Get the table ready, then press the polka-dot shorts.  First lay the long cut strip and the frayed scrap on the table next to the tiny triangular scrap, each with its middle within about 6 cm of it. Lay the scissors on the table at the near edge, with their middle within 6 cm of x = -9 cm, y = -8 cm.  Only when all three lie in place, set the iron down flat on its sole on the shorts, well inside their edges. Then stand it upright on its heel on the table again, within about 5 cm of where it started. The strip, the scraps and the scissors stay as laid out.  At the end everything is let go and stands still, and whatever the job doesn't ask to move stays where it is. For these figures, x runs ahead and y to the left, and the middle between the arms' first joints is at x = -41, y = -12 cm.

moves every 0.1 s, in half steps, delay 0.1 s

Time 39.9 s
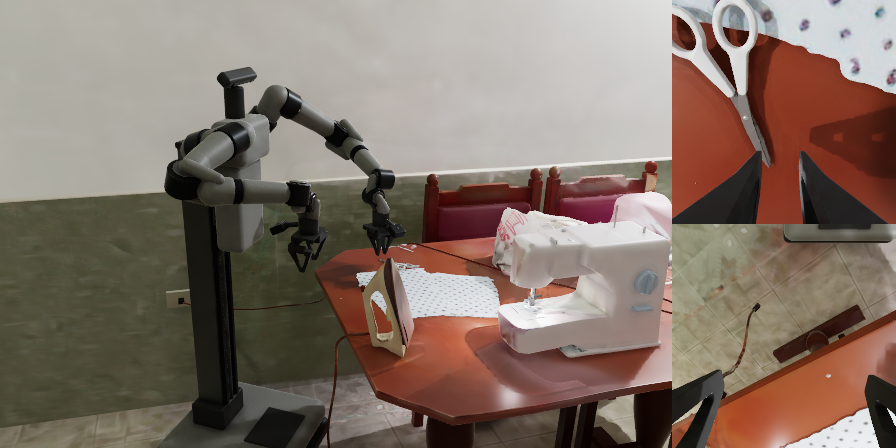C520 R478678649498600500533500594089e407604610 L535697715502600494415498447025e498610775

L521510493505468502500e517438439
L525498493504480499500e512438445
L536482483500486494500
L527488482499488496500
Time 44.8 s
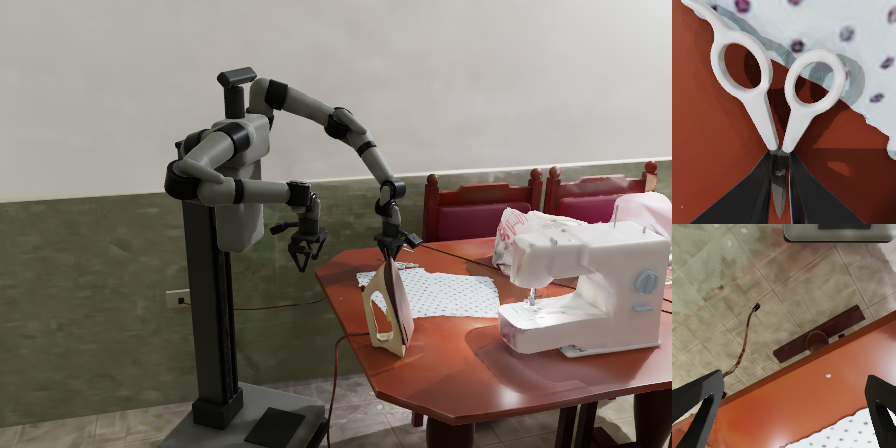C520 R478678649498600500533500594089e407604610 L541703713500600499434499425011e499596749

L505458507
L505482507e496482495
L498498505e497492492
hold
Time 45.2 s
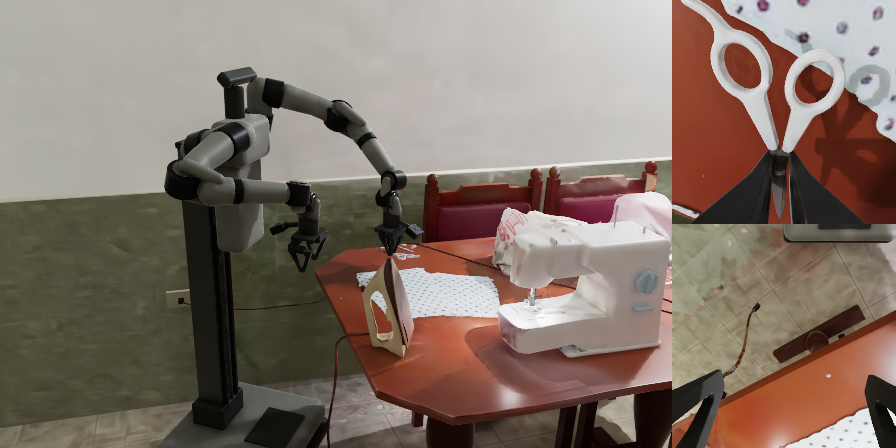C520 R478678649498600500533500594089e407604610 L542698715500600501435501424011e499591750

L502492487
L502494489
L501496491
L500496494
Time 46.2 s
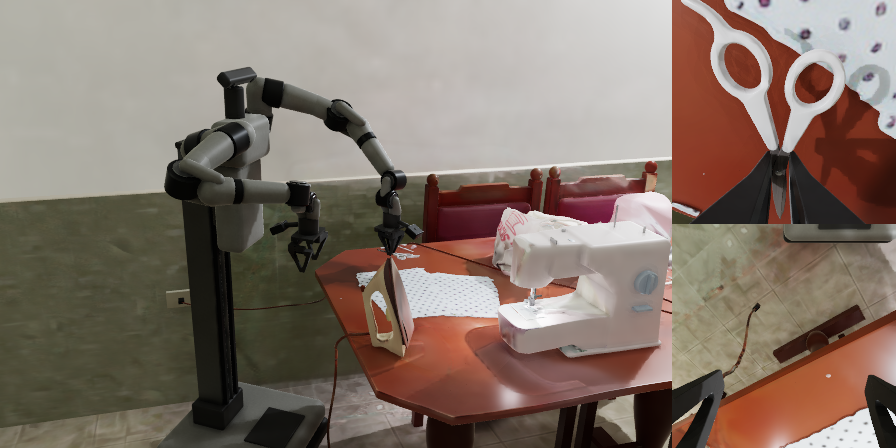C520 R478678649498600500533500594089e407604610 L541697714500600500434500425011e499589750

L449480488502536499490
L458492502504536499490
L465500510503536497490
L461500503502536499490e490470495
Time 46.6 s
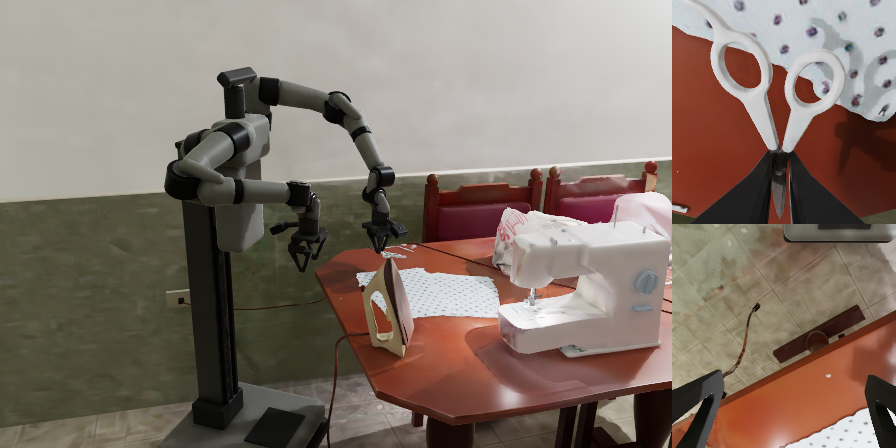C520 R478678649498600500533500594089e407604610 L531693709500600499418499443011e497583750

L460502500502536499490e490474491
L461502499503540497490
L454504489502540499490
L454508495503540501490
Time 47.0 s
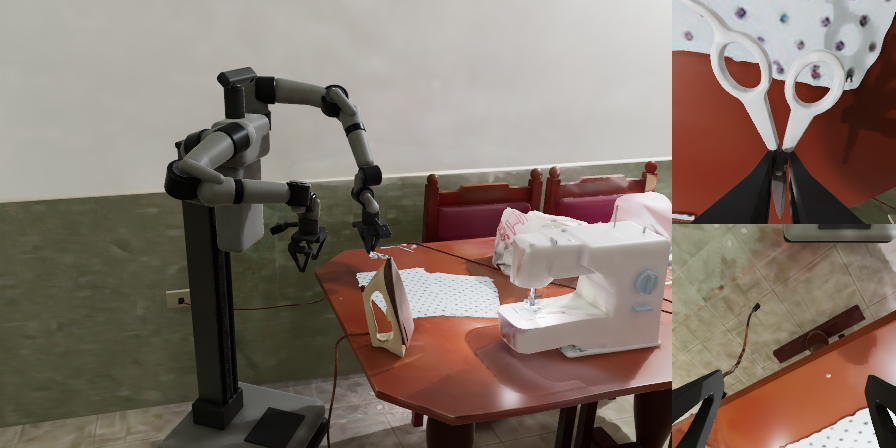C520 R478678649498600500533500594089e407604610 L524693707500600499406500465011e495578750

L456508496502538499490
L456510496502538499490e500500506
L454512497502540499490e502506506
L454516497503538501490
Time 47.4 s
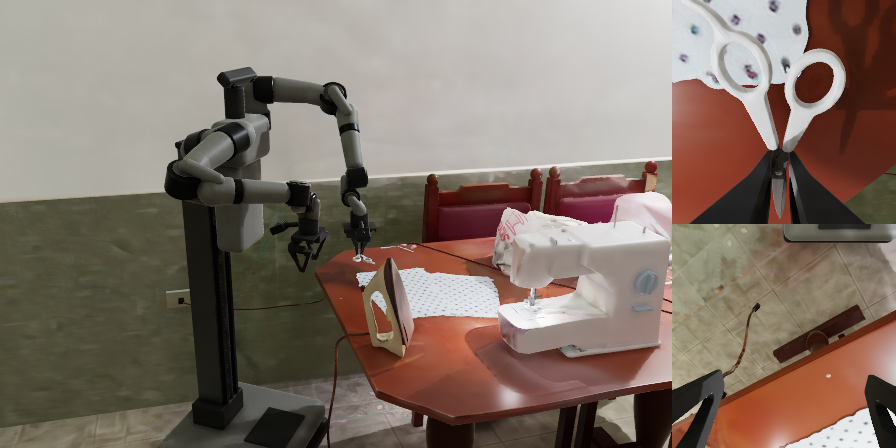C520 R478678649498600500533500594089e407604610 L515694705501600499400501493011e495577749

L453520498503534501490
L454524497502532499490
L459522498503524501490e507518502
L475524500503512501490e512530509
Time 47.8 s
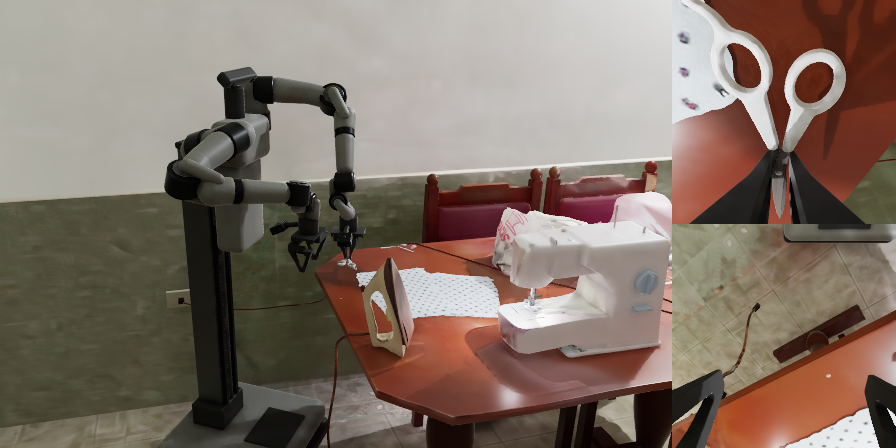C520 R478678649498600500533500594089e407604610 L507698703501600499401501515011e495578747

L480528505
L487524507
L492520507
L496518506
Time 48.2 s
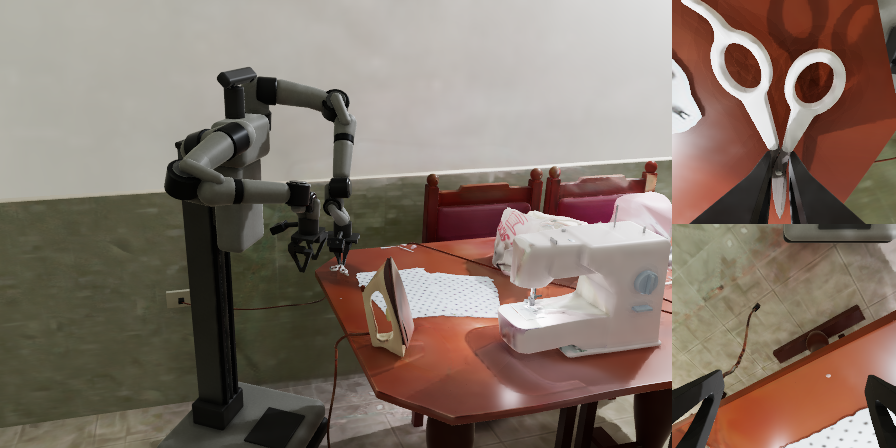C520 R478678649498600500533500594089e407604610 L502702702499600499402499518011e496582748

L498516505
L498514507e506522511
L497514510e507522513
L498512505
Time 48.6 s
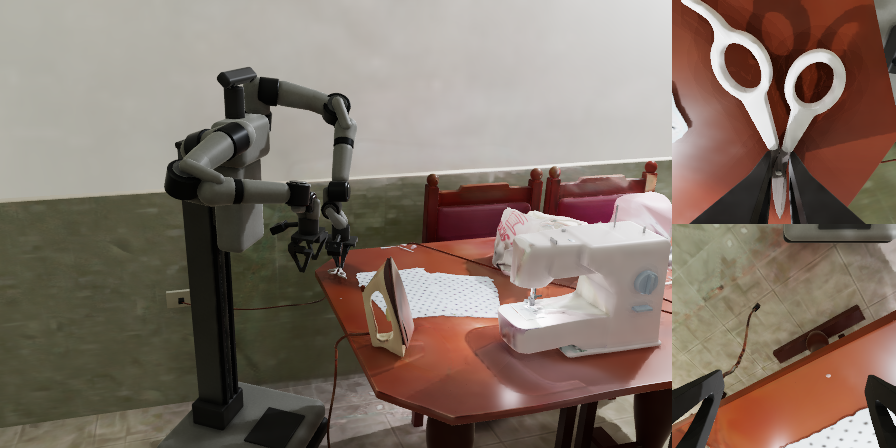C520 R478678649498600500533500594089e407604610 L501704701499600500402499518011e497585748

L497512510
L501508508501502497517
L501506508501502497517
L503504508501500497514
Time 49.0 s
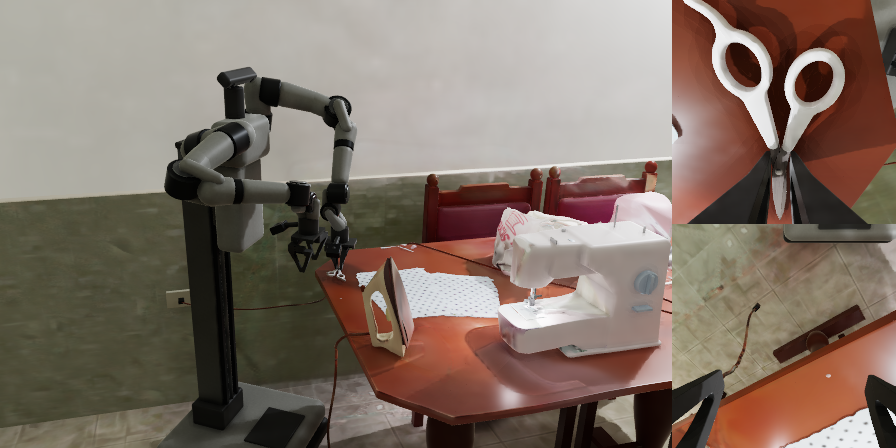C520 R478678649498600500533500594089e407604610 L500705701499600499402499518018e498587748

L503504508
L501504508
L501504508
L501504508
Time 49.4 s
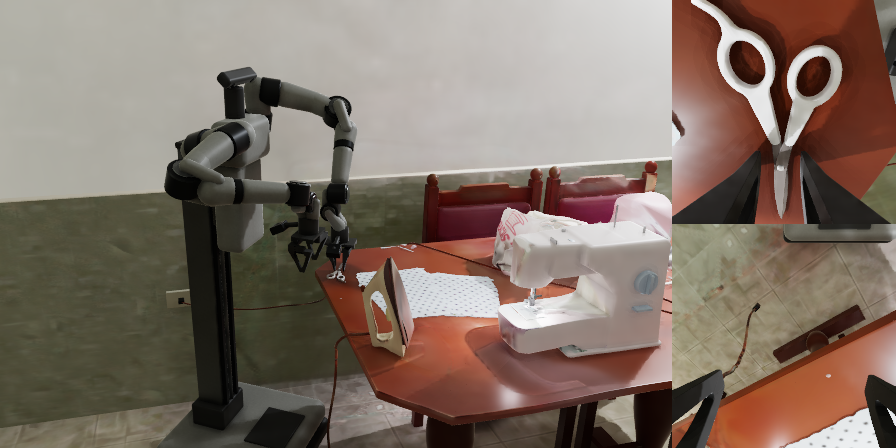C520 R478678649498600500533500594089e407604610 L501705701500600499402500518025e498587748

L500502506
L501500504
hold
hold
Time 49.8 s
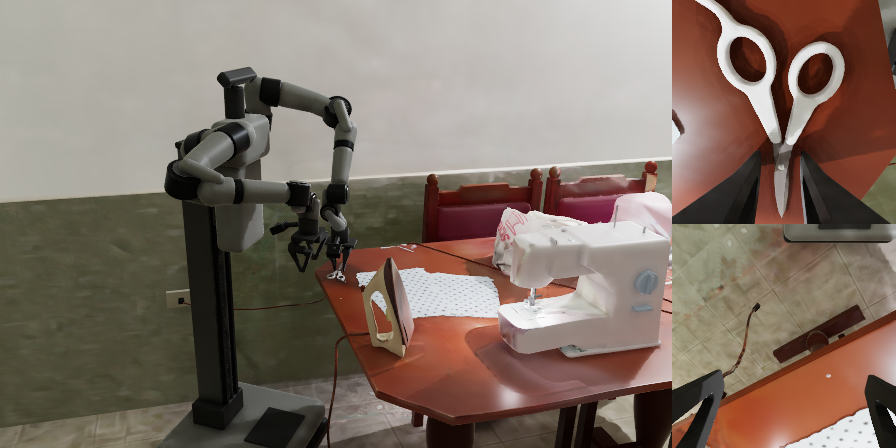C520 R478678649498600500533500594089e407604610 L501706702500600499402500518025e498587748

hold
L500486500
L500472500
L498444530
L497422558
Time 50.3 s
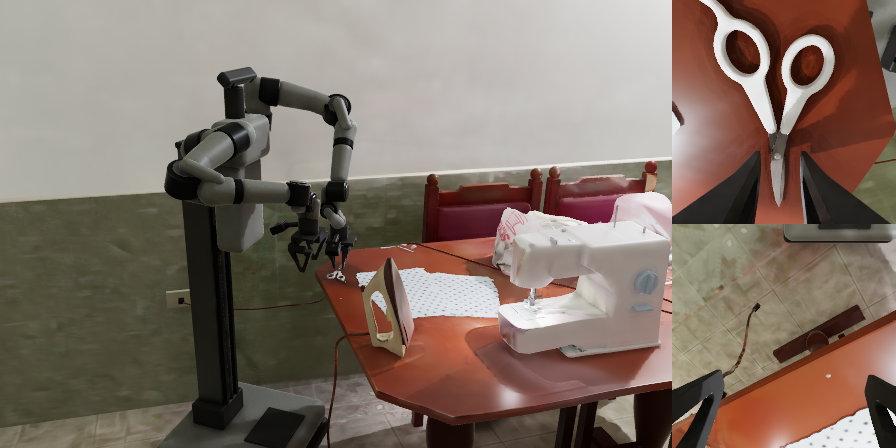C520 R478678649498600500533500594089e407604610 L500702703500600500402500519025e497584751

L498412573
L500416578e457424587
L498416573e445430591
L498416577
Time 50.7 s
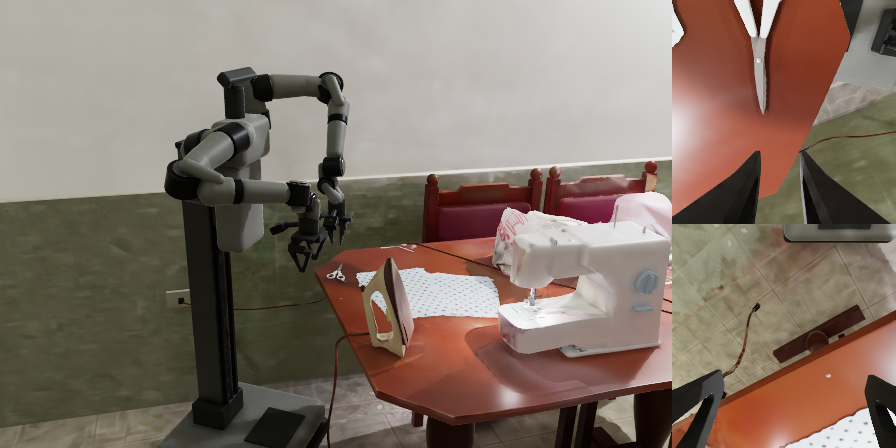C520 R478678649498600500533500594089e407604610 L498686717500600500402500519025e490569764

L504446541
L503480516
L497500497
hold
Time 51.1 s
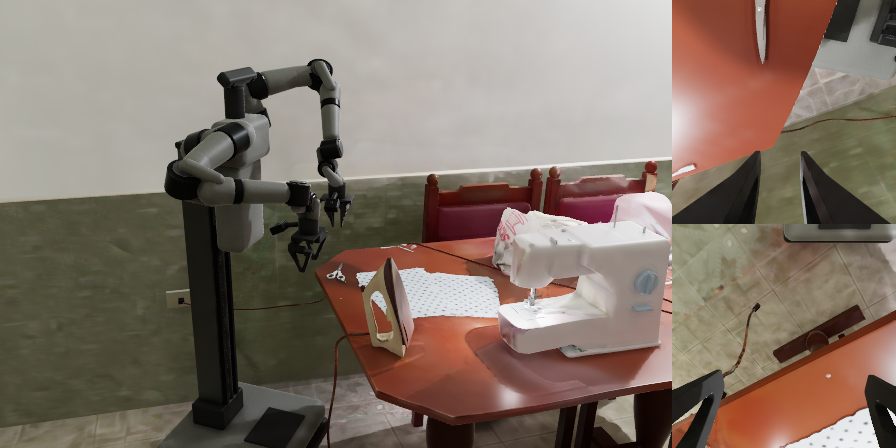C520 R478678649498600500533500594089e407604610 L499677725501600500402501518025e482561773

hold
hold
hold
hold
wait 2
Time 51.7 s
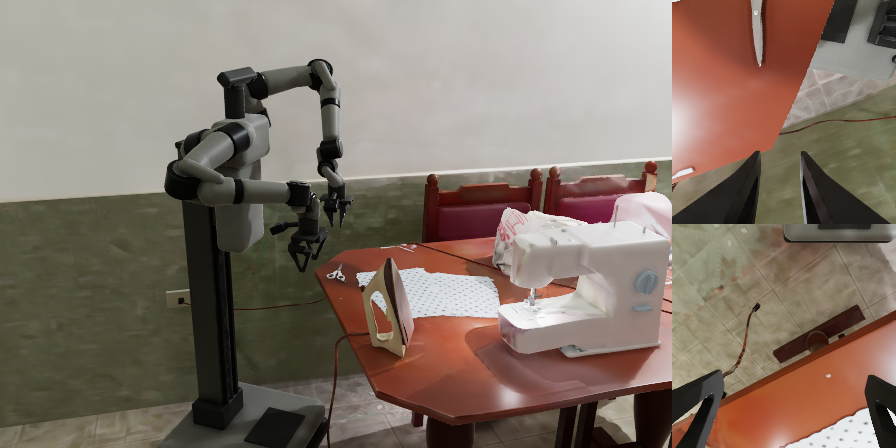C520 R478678649498600500533500594089e406604610 L498677724500600499402500518025e483561773

hold
R510498499509510495500
R520496497519520489500
R526496491523528488500
R524498489522528490500
R525498491524530489500
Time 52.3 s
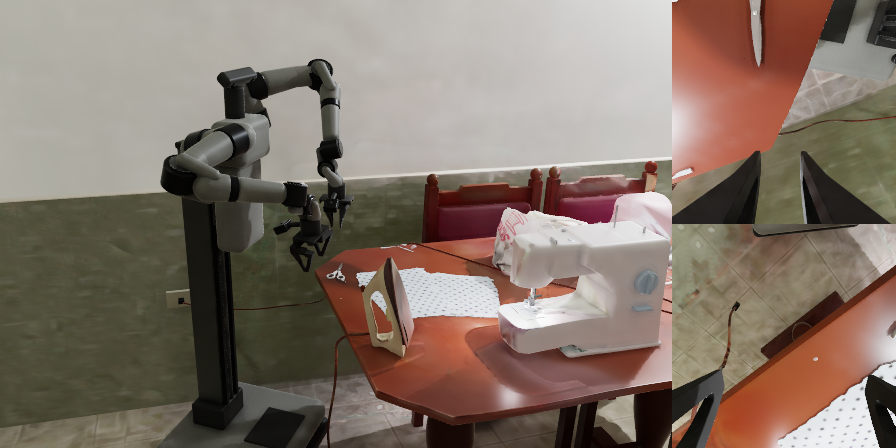C520 R483677650507599514544485589089e404601610 L498677724500600499402500518025e483561773

R526498489523530488500
R525498487523528488500
R525498487523528488500
R525496487523528488500
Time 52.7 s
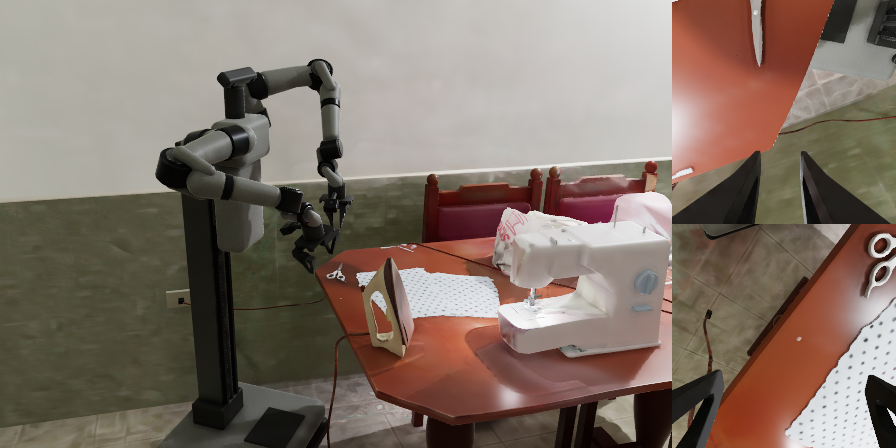C520 R488676649520594529558465574089e402597610 L498677724500600499402500518025e483561773

R525498487523530488500
R525500487526530489500
R523500488526528489500
R523502486524528489500
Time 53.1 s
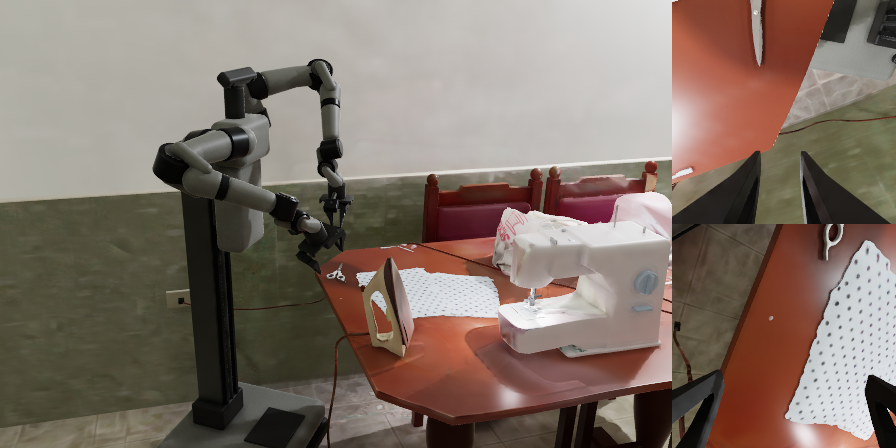C520 R495674647536585539566447554089e401594611 L498677724500600499402500518025e483561773

R523502486524528489500
R523502486526530489495
R520502484526530489495
R519502483524528489495
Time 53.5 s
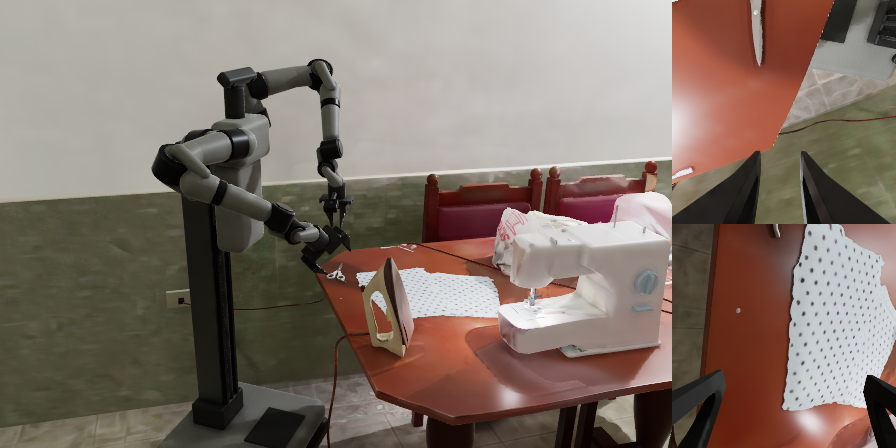C520 R500673645551573545569434530086e401595611 L498677724500600499402500518025e483561773

R520504480523528488500
R521504482525528487500
R519506483526528489500
R519504483526528489495
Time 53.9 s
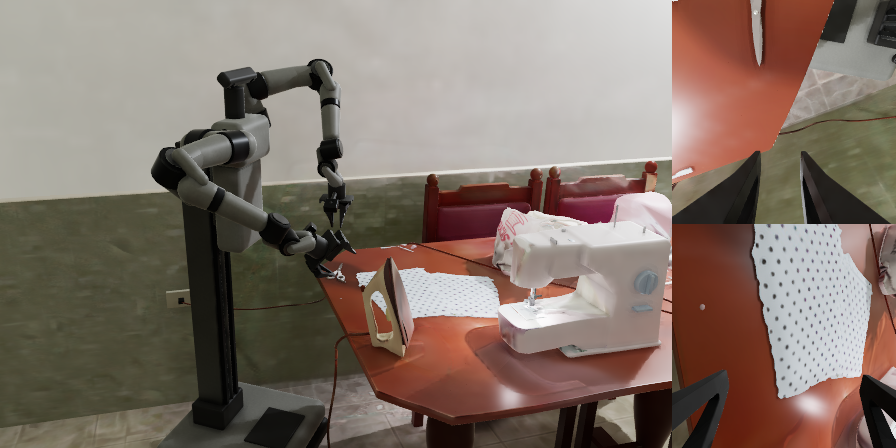C520 R505673641566560545565425505083e400598611 L498677724500600499402500518025e483561773

R519504481526530489495
R518506479528530488495
R517508477527528486500
R515510476525528487500e506526504
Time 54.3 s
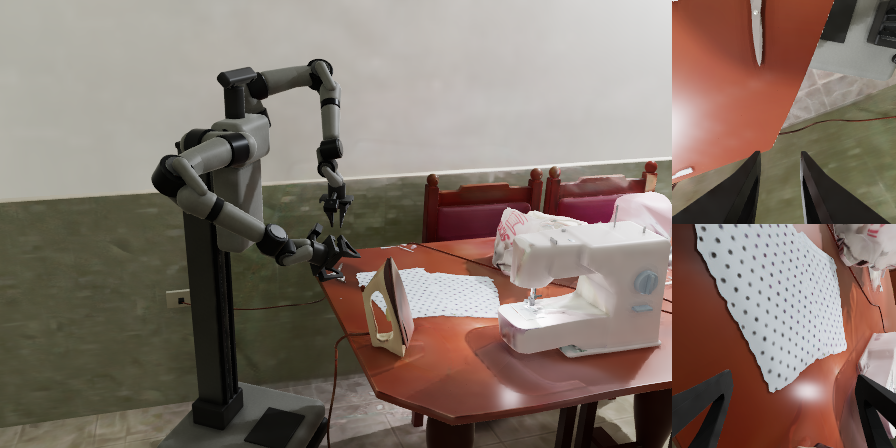C520 R509672636580545540556420478077e400603611 L498677724500600499402500518025e483561773

R511508477526528489500e506526504
R517498475525528487495
R520492467524530483495
R509506471525528487495
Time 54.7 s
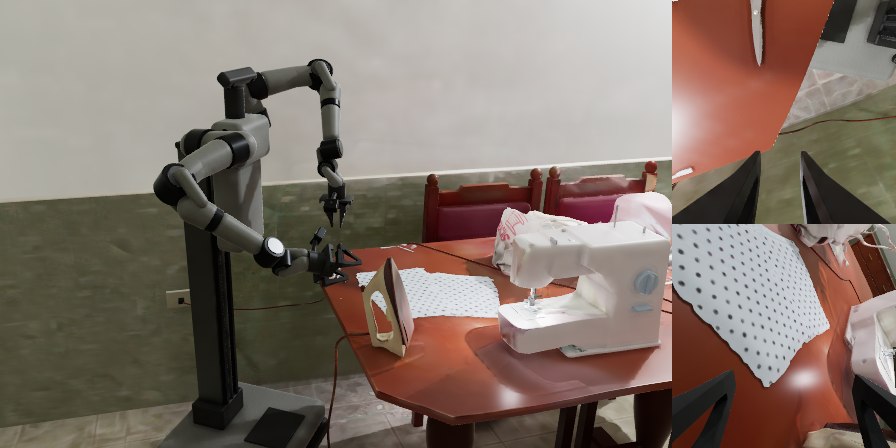C520 R511673632590531531542422454072e401608611 L498677724500600499402500518025e483561773

R505514471526528489500
R505508473525528487500
R503506473526528484500
R501504474526528484500e459580523
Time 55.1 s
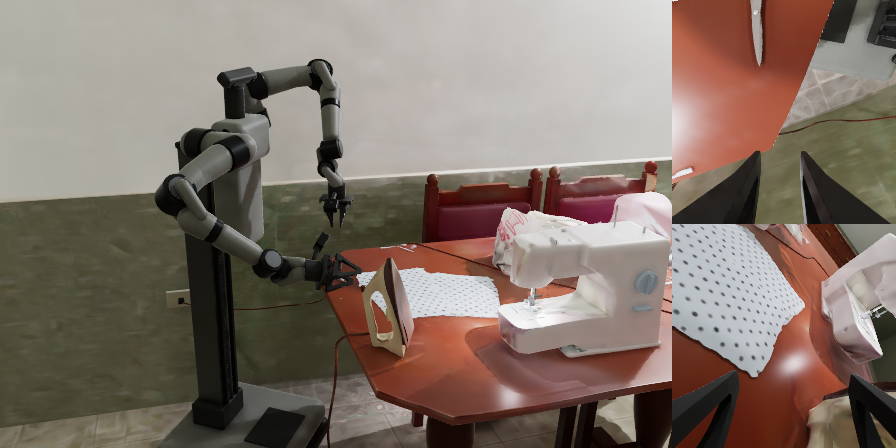C520 R513675625597519515524428435069e399616613 L498677724500600499402500518025e483561773

R493516479528528488500
R482536485531526493500
R486528479528528490500
R493512473527530486500e463586558
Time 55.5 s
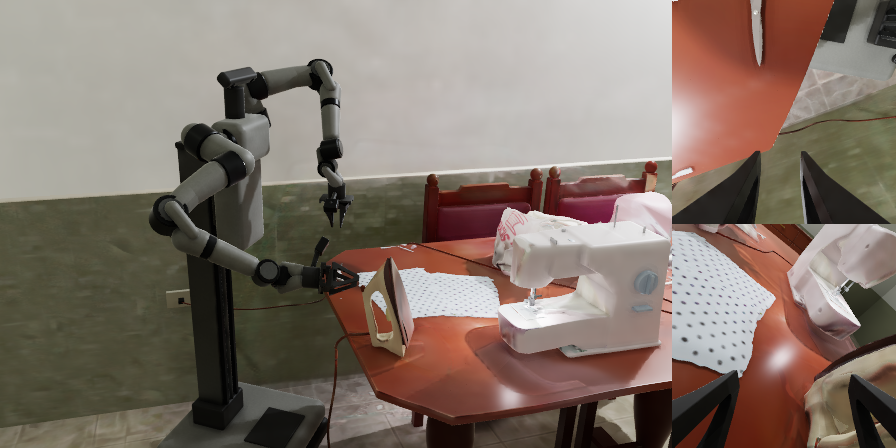C520 R513676620600508500504440420069e392631619 L498677724500600499402500518025e483561773

R491510475527530486500
R488518479528528488500
R489516476526526489500
R495506479516518492500
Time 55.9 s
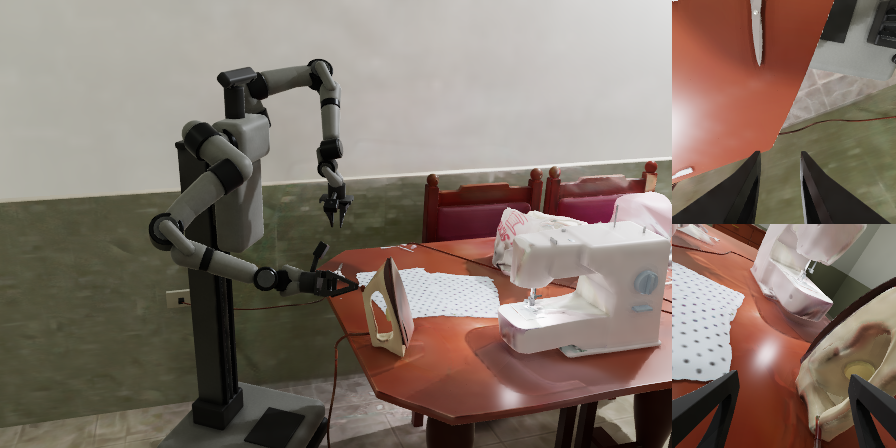C520 R512677616598499482483456412069e387646629 L498677724500600499402500518025e483561773

R493506479514518493500e490550555
R491508475518520491500e491556565
R491514486518518491500
R493512487516516492500
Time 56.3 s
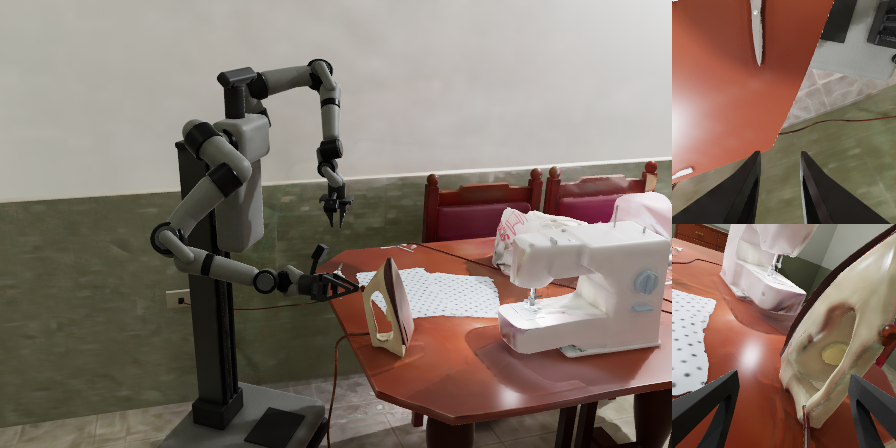C520 R511677611595496469469467411069e386655639 L498677724500600499402500518025e483561773

R495506485514518493500e503538556
R493508486515516495500e503542567
R491508486513514495500
R494506489511512494500
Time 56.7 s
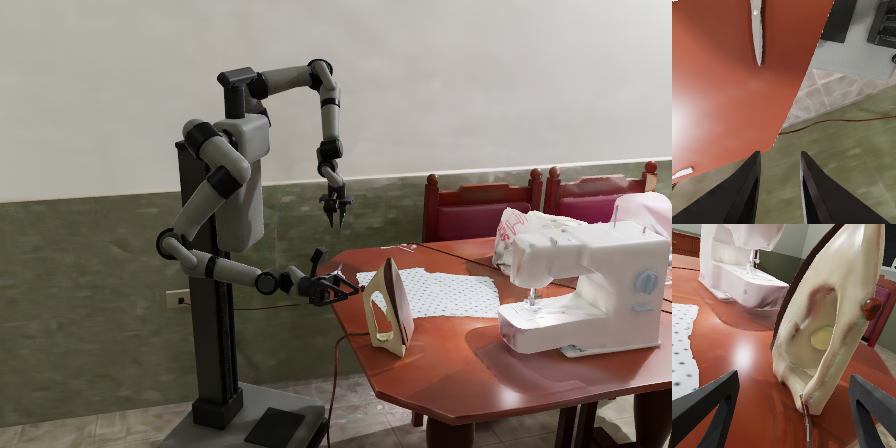C520 R510679609591495459459478412069e387662649 L498677724500600499402500518025e483561773

R496504489509512495500e511528554
R496504489511512494500e514532563
R492508488511512496500
R495506491509510497500
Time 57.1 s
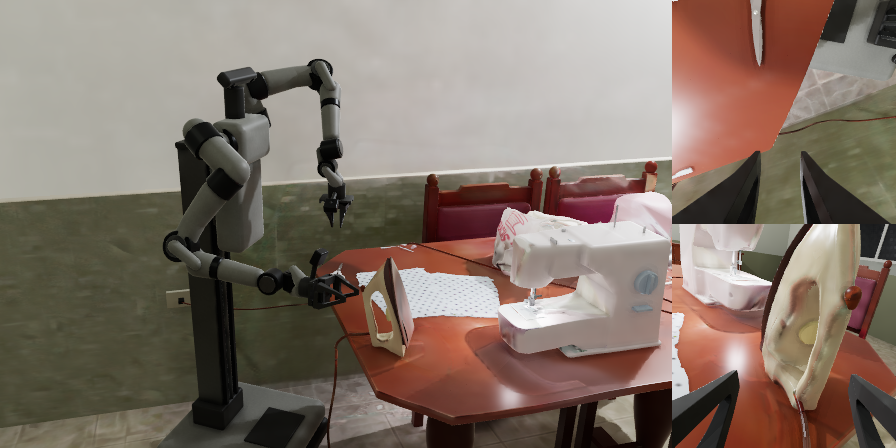C520 R509680607587494452451486414069e389667658 L498677724500600499402500518025e483561773

R496502489508508497500e515520550
R496504489509510497500e522522562
R495506491509510495500
R497506491509510495500
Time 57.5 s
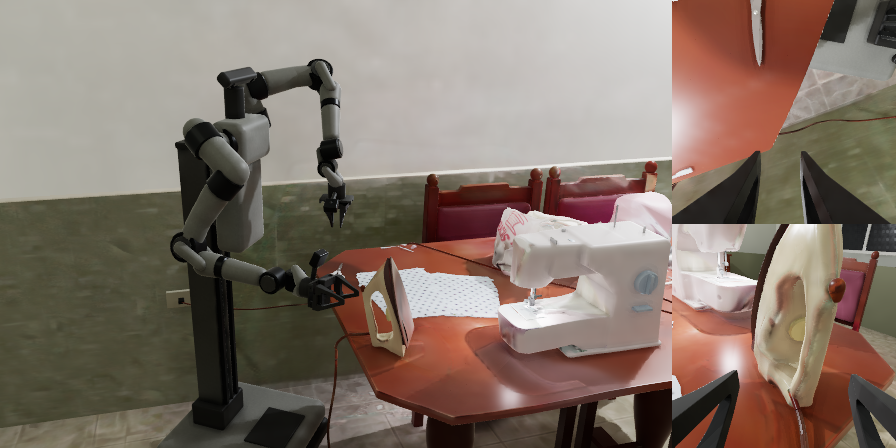C520 R508680605584495446446492416069e392670666 L498677724500600499402500518025e483561773

R499502490509510495500e526514550
R498504488511512496500e533516563
R497504491509510497500
R496504495504506499500
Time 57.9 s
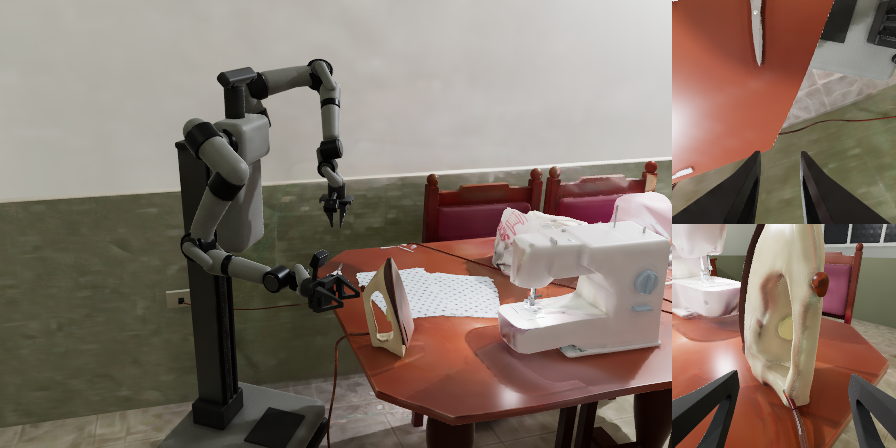C520 R508680603580496440440500420069e397672674 L498677724500600499402500518025e483561773

R496502495e507502514
R497502497e505502513
R497502499
R497504499
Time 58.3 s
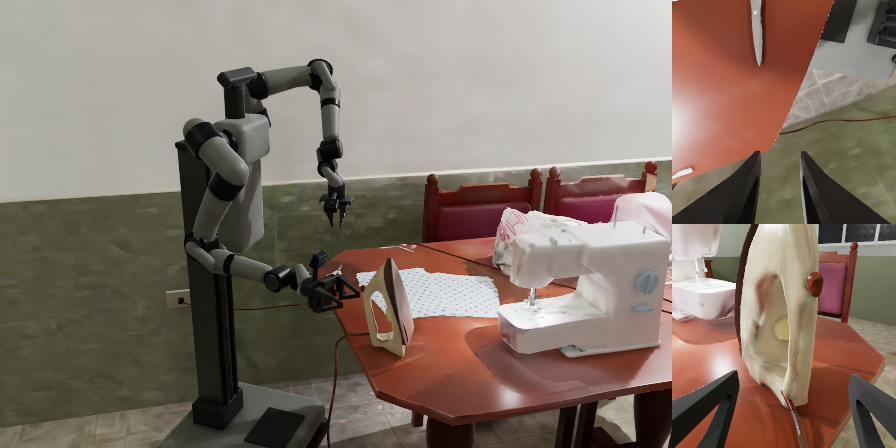C520 R508680603579495439439501421069e398673676 L498677724500600499402500518025e483561773

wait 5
R507500491500500500489
R515500482500498500489
R522498477500498500495e538504510
R525490476e545504514
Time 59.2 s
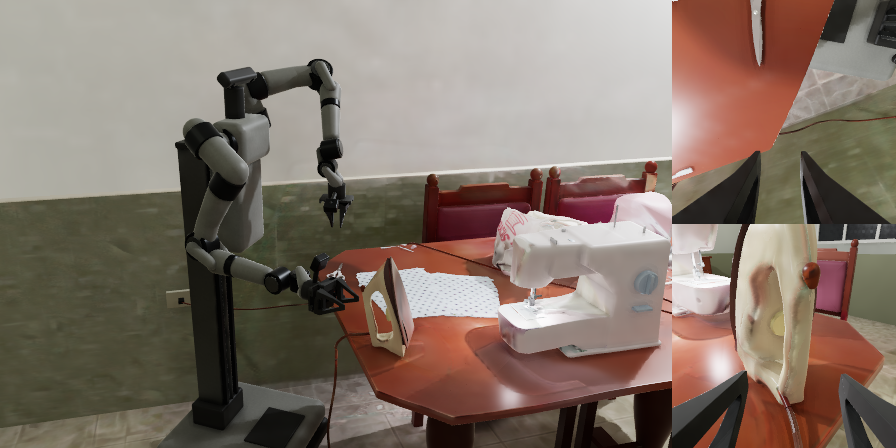C520 R509682600580496440440499420057e400673676 L498677724500600499402500518025e483561773

R524494477
R522496477
R520496478
R517494488e527500505
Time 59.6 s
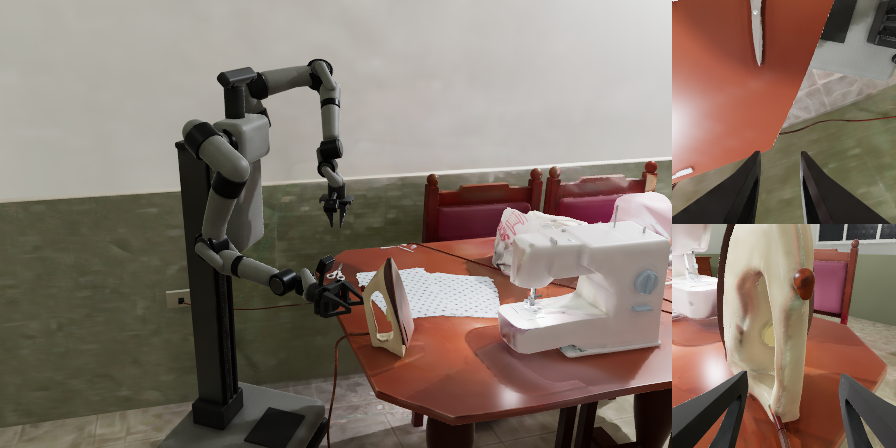C520 R513681596580496439439499420057e406673677 L498677724500600499402500518025e483561773

R515492488e527500510
R515494488
R517494488
R517494488
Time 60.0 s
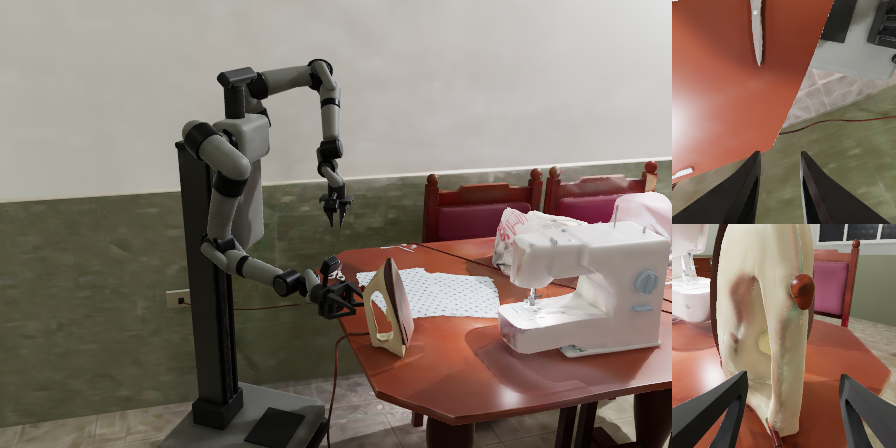C520 R515681594580496440439500420057e411673677 L498677724500600499402500518025e483561773

R516496490
R513496489
R512494492
R513494493e518498504
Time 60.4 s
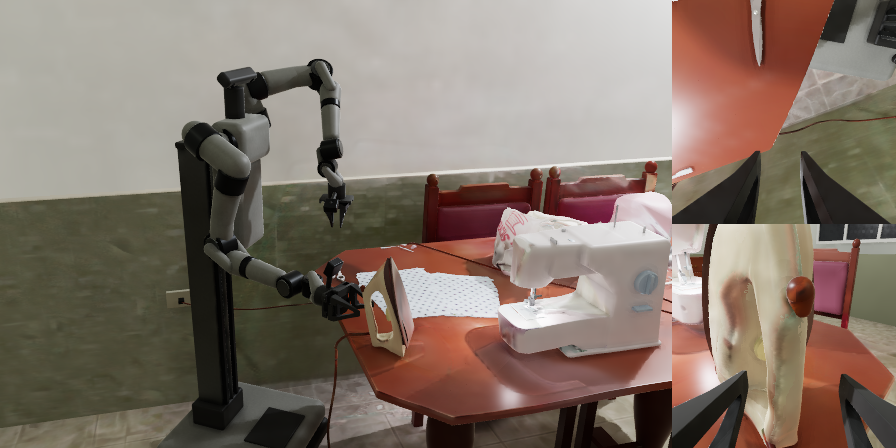C520 R518681592580497439439500420057e413673675 L498677724500600499402500518025e483561773

R511492494e519498506
R510494492
R510494492
R510494492
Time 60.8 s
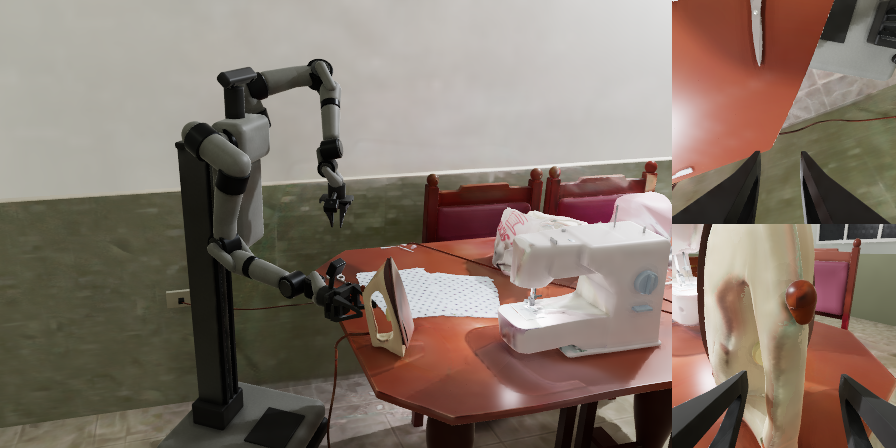C520 R519681590580497439439500420057e416673676 L498677724500600499402500518025e483561773

R511492494
R511492494
R510494492
R512494492
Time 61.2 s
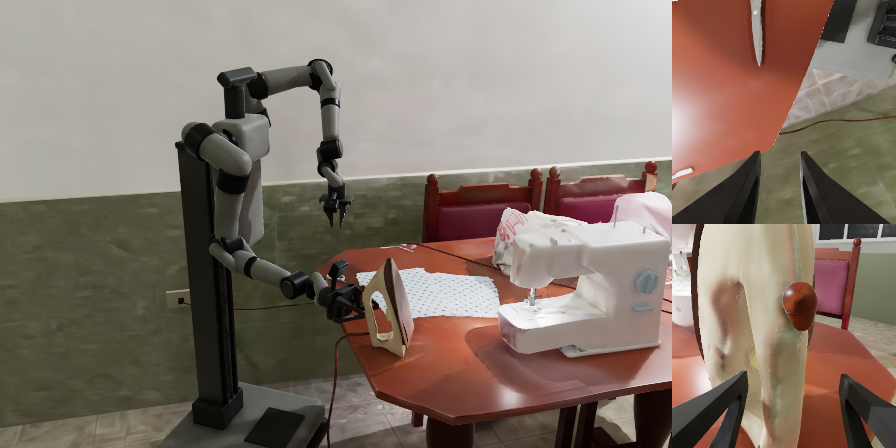C520 R521681589580497439439500420057e417672674 L498677724500600499402500518025e483561773

R510492492
R509490495
R506490498499500498460
R504492499499500498460
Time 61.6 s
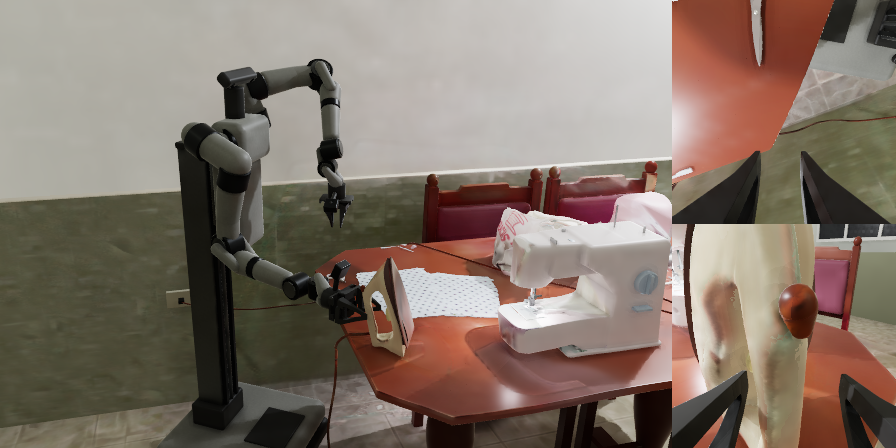C520 R522681588580497439439500420051e419672673 L498677724500600499402500518025e483561773

R504494499499500498460
R502494499497500499474
R502492499497500499474
R502494499497500499474
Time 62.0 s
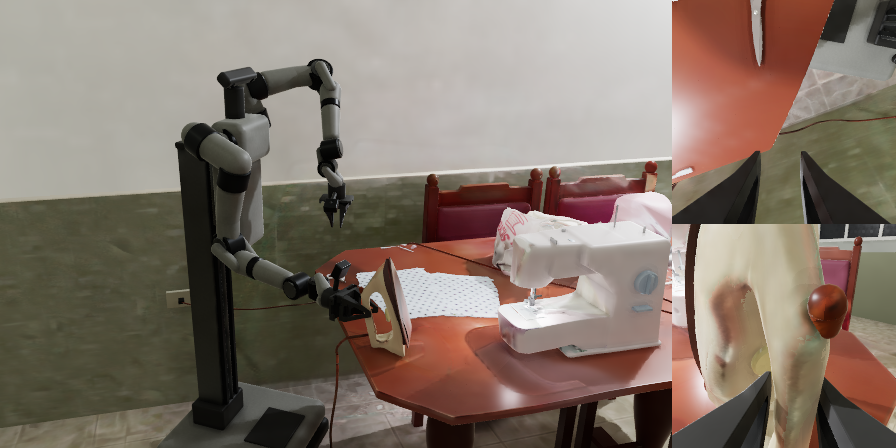C520 R522681588580497440440500420027e419672673 L498677724500600499402500518025e483561773

R502494499
R502494499
R502494499
R502494499
